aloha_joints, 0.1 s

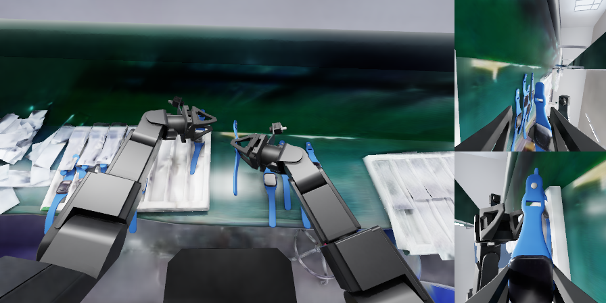R joints -6 8 20 -85 -82 -9 44, 525 -12 119, 46 82 -33, -8 -33 -94, 40. L joints 23 -10 -15 60 87 -3 -63, 609 67 118, 28 -90 -33, 6 -33 94, 42. Torso joints 20. Base. Camera 220 24 625, 50 -1 -87, -1 -100 1
[0.401, -0.178, -0.264, 1.050, 1.517, -0.050, -1.108, 0.42, -0.096, 0.141, 0.342, -1.492, -1.438, -0.153, 0.764, 0.40, 0.020, 0.000, 0.000, 0.000]

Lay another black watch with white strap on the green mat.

[0.467, -0.236, -0.379, 1.177, 1.294, 0.156, -1.075, 0.44, -0.126, 0.214, 0.450, -1.656, -1.199, -0.460, 0.776, 0.00, 0.020, 0.000, 0.000, 0.000]
